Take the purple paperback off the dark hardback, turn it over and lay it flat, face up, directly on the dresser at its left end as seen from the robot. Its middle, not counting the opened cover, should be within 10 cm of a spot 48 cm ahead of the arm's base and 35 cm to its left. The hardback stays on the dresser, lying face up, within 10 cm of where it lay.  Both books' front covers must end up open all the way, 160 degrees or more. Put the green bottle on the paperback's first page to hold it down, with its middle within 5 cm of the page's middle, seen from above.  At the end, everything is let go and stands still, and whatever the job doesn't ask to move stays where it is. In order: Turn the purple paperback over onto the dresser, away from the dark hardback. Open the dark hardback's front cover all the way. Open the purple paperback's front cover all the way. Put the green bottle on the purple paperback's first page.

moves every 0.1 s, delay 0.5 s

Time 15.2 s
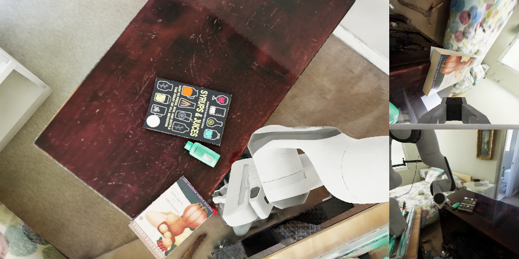C583 R513814245419553475483438423000e596682237

R490512519515483488500
R492507517514485491500
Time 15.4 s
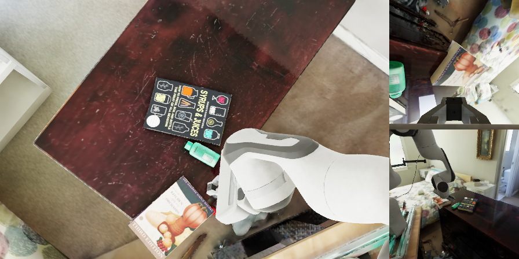C583 R510812249428566477490457410000e590678231

R486510517515484488500
R489510513513485489500
